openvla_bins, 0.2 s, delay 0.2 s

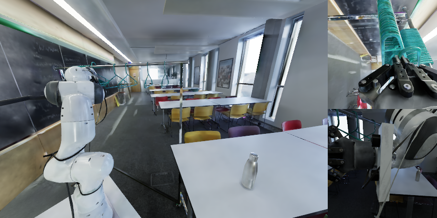R -767 -229 1056, -67 -27 70, 7 -95 -30, 8. Camera 732, -3 -96 -28

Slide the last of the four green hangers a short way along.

150 129 124 128 128 128 1
